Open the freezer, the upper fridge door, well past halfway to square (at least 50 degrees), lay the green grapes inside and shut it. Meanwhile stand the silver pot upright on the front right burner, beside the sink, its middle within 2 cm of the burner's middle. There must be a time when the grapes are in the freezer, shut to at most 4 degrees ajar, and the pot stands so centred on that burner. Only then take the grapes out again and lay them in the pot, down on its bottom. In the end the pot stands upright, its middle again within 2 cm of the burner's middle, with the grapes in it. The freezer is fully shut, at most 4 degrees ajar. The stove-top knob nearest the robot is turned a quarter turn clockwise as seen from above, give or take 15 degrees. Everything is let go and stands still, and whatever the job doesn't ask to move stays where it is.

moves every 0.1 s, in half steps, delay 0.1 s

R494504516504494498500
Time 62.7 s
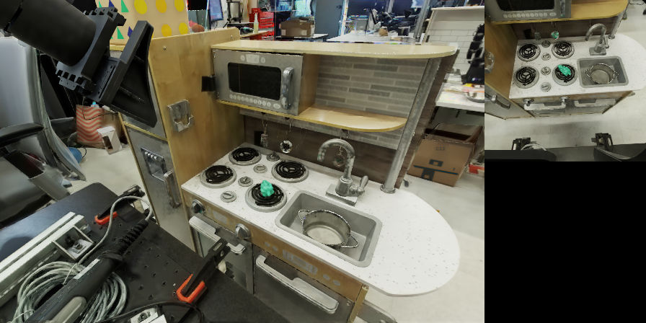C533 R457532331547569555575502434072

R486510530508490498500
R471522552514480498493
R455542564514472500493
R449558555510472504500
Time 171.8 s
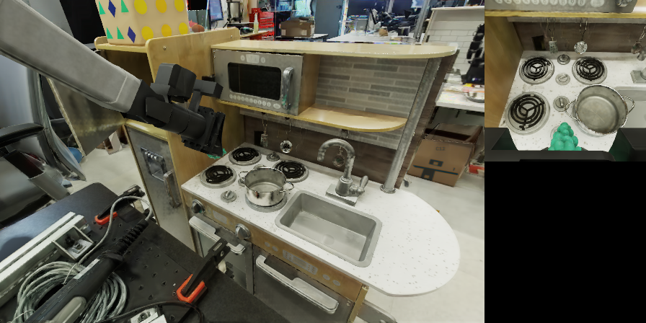C533 R478580385546561565581501442035

R558502501
R558504503498496500500
R558508509496496502500
R570512509496498502500
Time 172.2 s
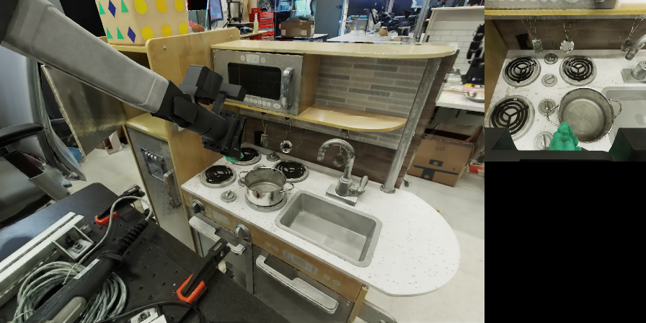C533 R491584385546565561579501439035

R556508505
R554514513498498502500
R552522525496496502500
R552524535498496502500
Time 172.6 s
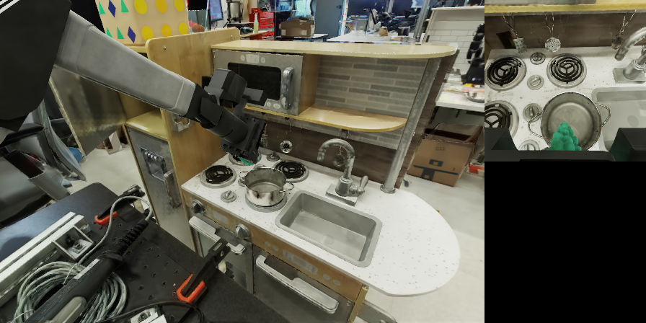C533 R500587386547567557577500437035

R540522524
R532518522500498500500
R526512526
R520508528
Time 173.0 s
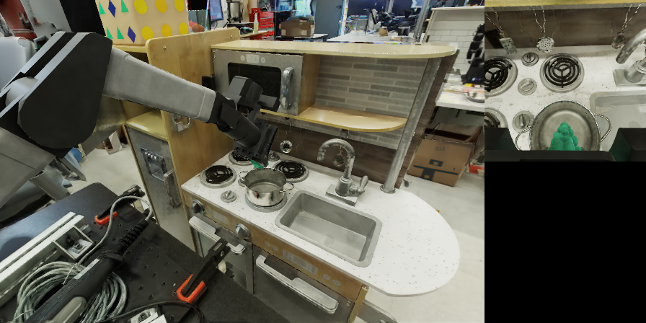C533 R506593390546569556577500436035

R516508522500498500500
R512508518
R510506516
R506500512
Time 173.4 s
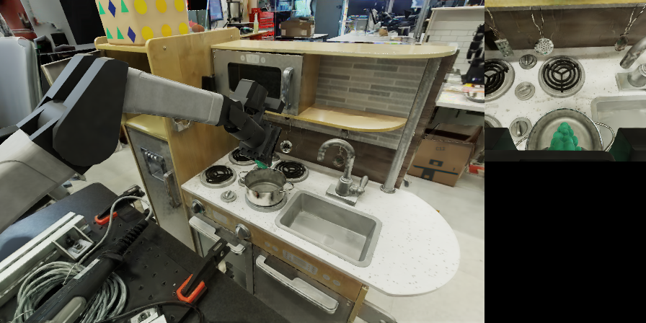C533 R509595393546569555577500436035

R504500512
R506502514
R508504514500498500500
R504506512
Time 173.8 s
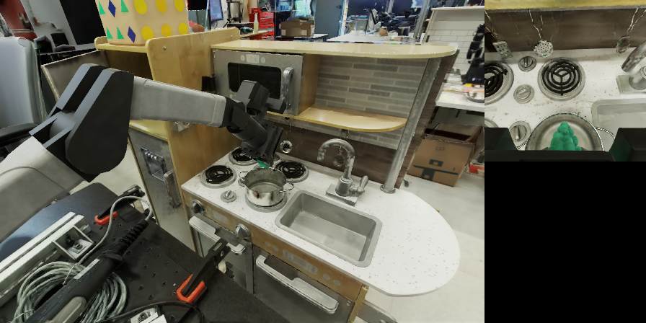C533 R510596394546570555577500436035

R502502508
R500498506
R500494506
R498492504
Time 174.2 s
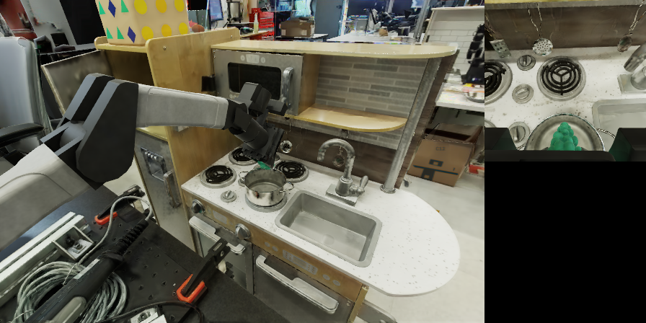C533 R510597394546570555577500436035

R498496504
R498496502
R498496502
R498498502
R498498502
R498496502
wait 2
R500512500
R500526500
R500544500
R494568494
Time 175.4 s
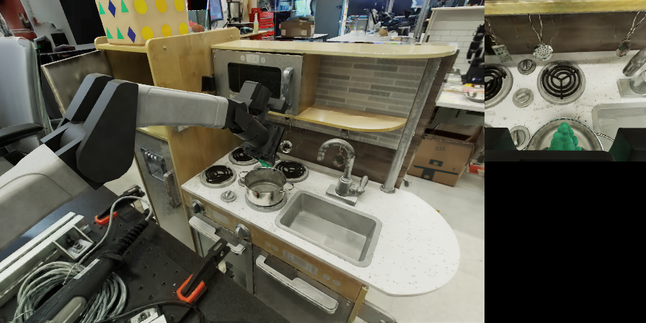C533 R512596396548566558577500436035

R490586490494500504500
R486594484490500506500
R486590484490500506500
R490576486492500506500
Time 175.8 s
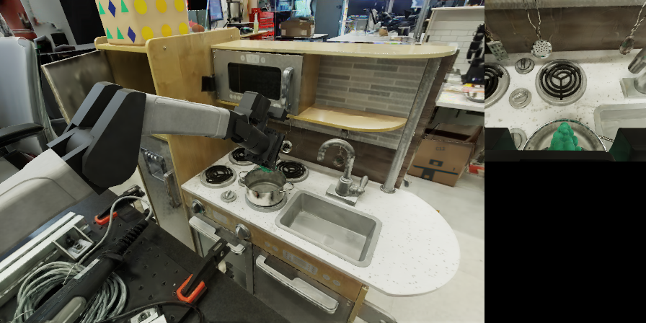C533 R512604396547567557577500436035

R492558488494500504500
R492550492
R494542494
R494544492
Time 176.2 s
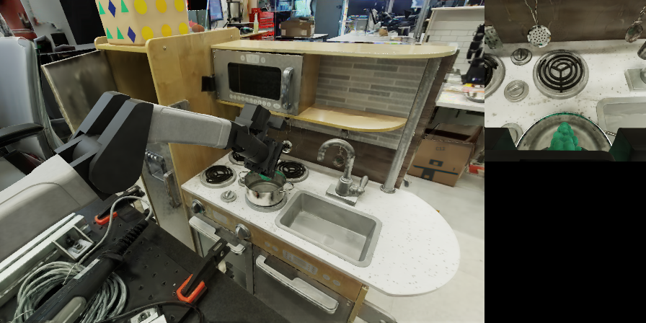C533 R512608396547568557577500436035

R494548490
R492550490494500504500
R492548490
R496538494
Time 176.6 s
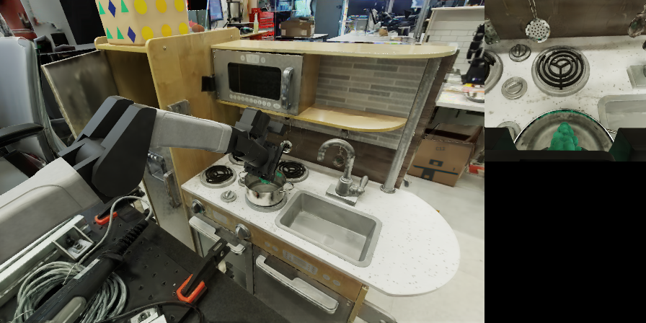C533 R511613395546569556577500436035

R498524498
R500516498
R502510500
R502508500
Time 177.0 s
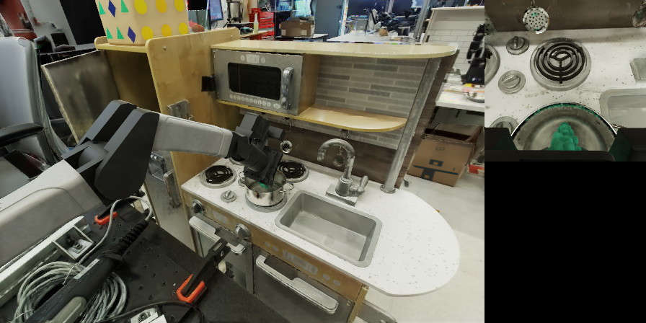C533 R510615394546570555577500436035

R500510502500500498514
R500510502500500498512
R500510498500500500507
R500512496
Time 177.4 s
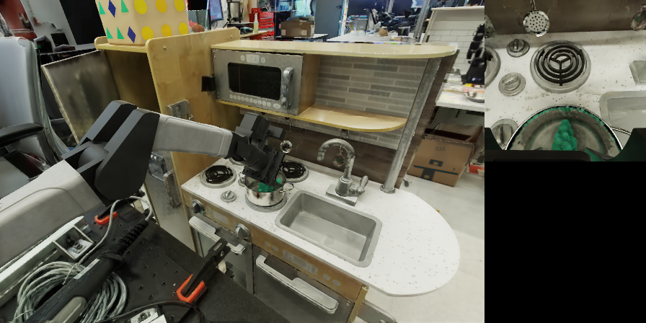C533 R511615395546569556577500436046

R498510496
R498506498
hold
hold
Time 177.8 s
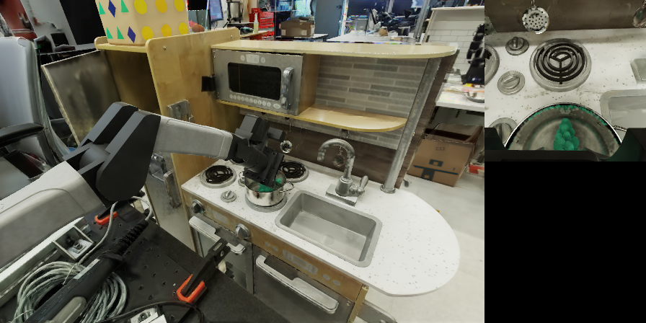C533 R511616395546569556577500436046

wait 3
R500494500
R502484504502500498500
R504472508
R508460508504500496500
R512444512506500494500
R514428514508500492500
R508400510508500492500
R504374506508500492500
R486342498510500492500
R492356504512500490500
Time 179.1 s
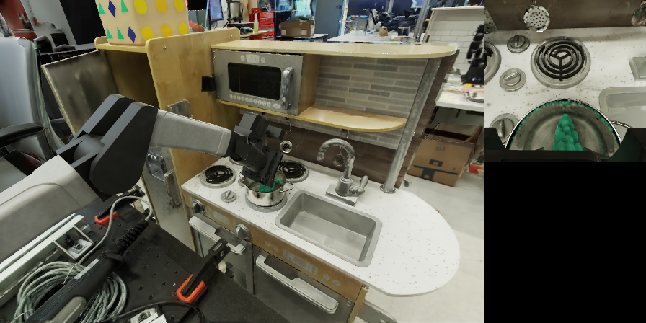C533 R509611392545571554577500436046

R478352498512500490500
R446364485510500492500
R412370471506498496500
R406378485510494494495
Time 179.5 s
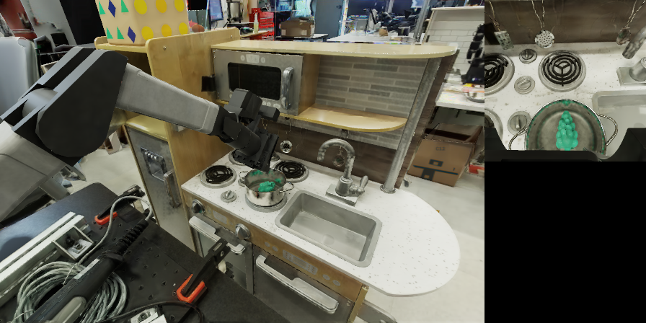C533 R500594387546569556578499438045

R414386501516492490495
R420402503516490492492
R440428497512494496500
R438438501512492496495
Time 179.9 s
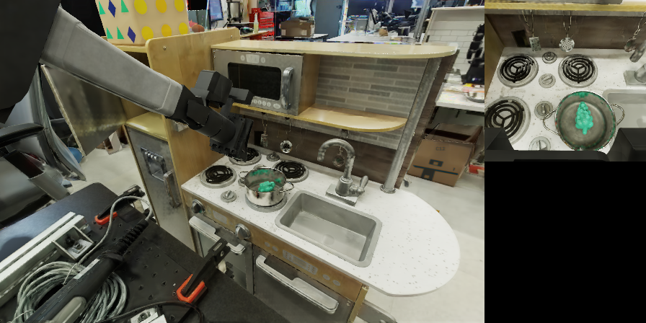C533 R488585386545565561581499442036

R428440505516488494490
R412436507518484492495
R428436511516486494496
R428436511516486494490
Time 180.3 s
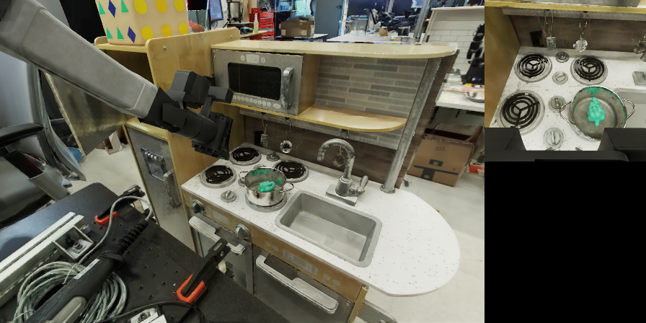C533 R477583386543561567585499447028

R424436511518484494495
R410438507518482494496
R426442511516484496491
R424444509516482496492
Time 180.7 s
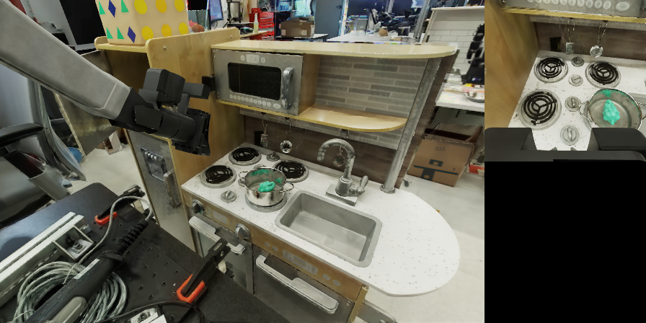C533 R465579386539555574589500454007

R422444507518482494500
R408446505518480494500
R424448509516484496500
R424452507516484496500
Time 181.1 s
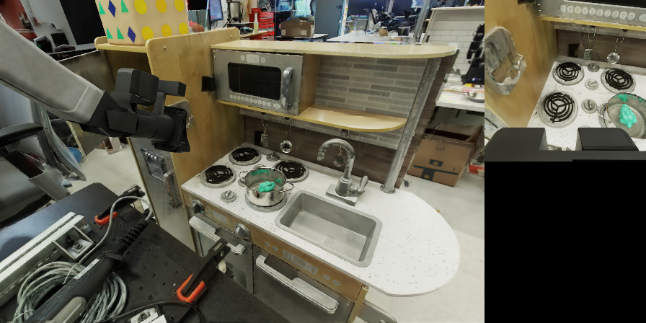C533 R454577386534550579592500461005

R422452503518486496500
R408454499518484496500
R426456501514488496500
R430458499516492496495
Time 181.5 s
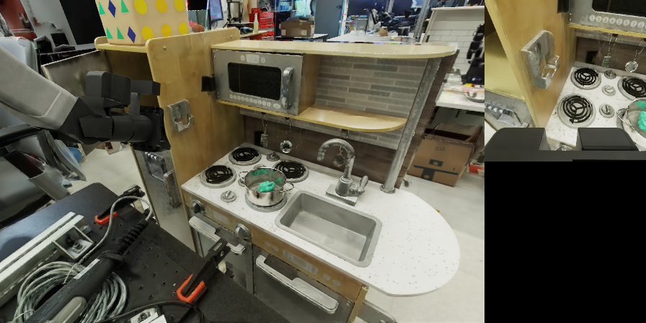C533 R440575386527544586595499470002

R428460497518494496495
R414464493518494496500
R432466495514496498500
R436468493516500500500
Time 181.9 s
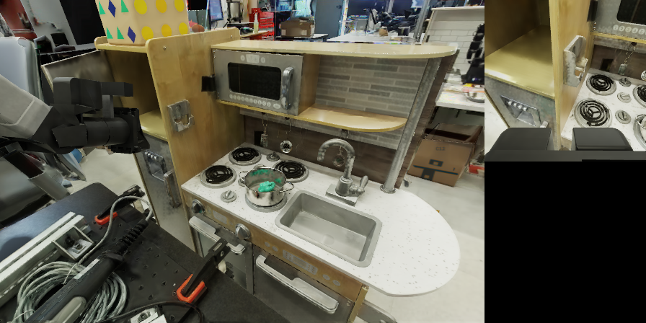C533 R428574386523539589597498476000

R434466493520502500505
R420468491520500500500
R436472491516500500500
R440472491516502500500
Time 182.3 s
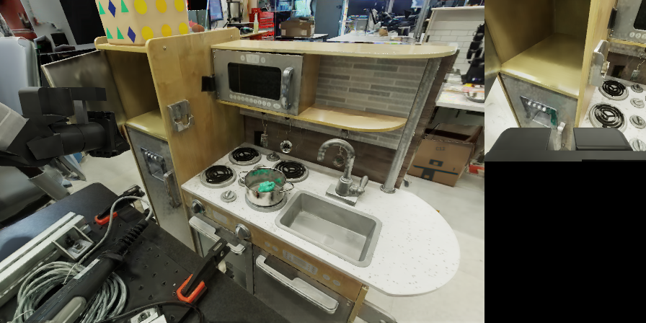C533 R416574385520532592598498479000

R436472491518504500500
R420476489518502500500
R440482491514502502500
R444492489512504502500
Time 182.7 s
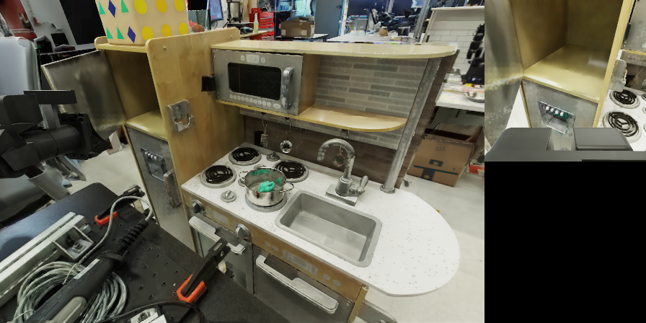C533 R403571384518523596598498482000

R440498489512504502500
R422508487510502500500
R440512487506502500500
R446514493506508502500
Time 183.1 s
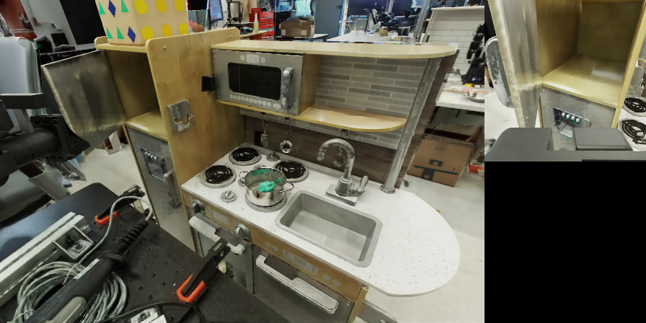C533 R391570383516516598599499484000

R444514501506512502500
R426516505508514502500
R446498513510512502500
R454486530512516504500
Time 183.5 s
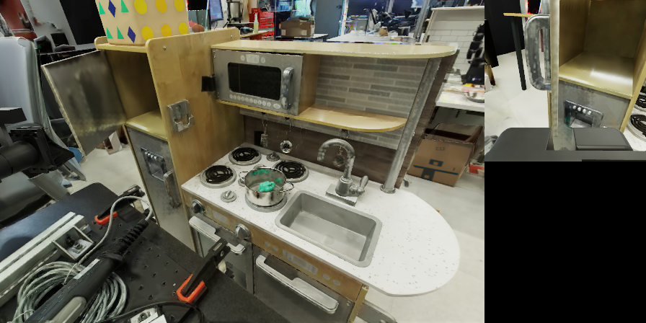C533 R380576382518515597598496483000

R460484542514518506500
R462486540512516506500
R476488540510512506500
R494484542508510506500
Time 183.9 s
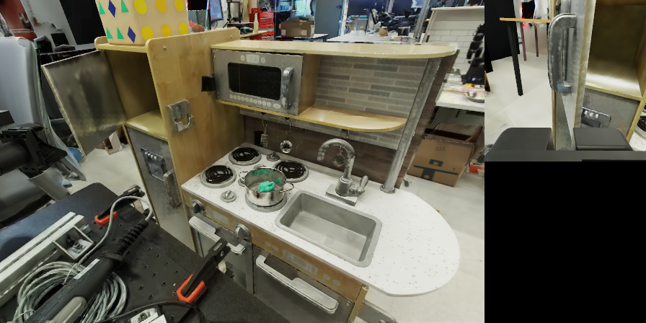C533 R375576387524511597597497476000

R500482544506508504500
R500484540504506504500
R504486536504506504500
R506486532506506504500
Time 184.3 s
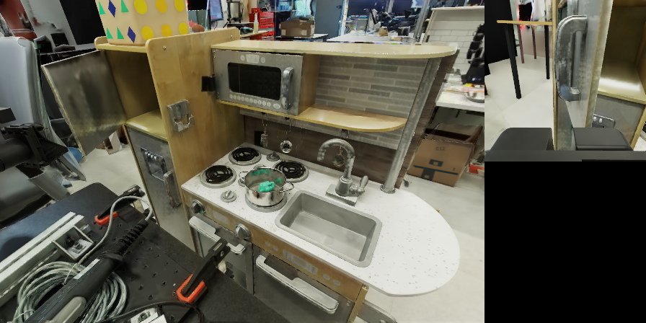C533 R373576391525510596597497475000

R508488530504506504500
R510488530504506504500
R510484532504506504500
R510484530504506504500
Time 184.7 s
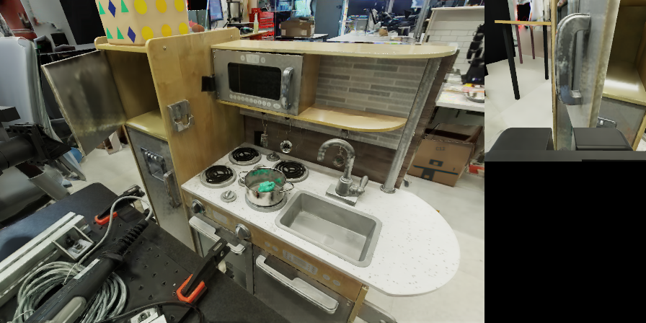C533 R374576394527510596596497473000

R506486524504504504500
R506486518504504504500
R504488516504504504500
R504488516504502504500
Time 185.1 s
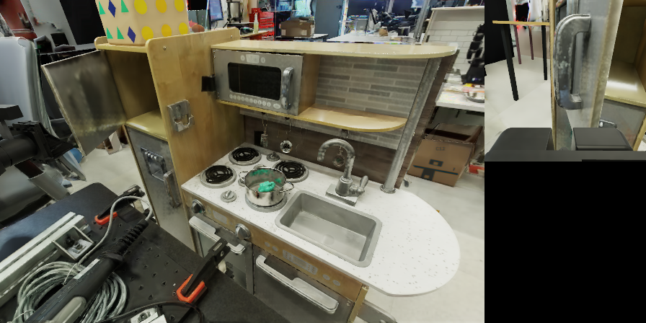C533 R374576395527510596596498473000

R504486516504502504500
R504488512
R502492506
R498496502
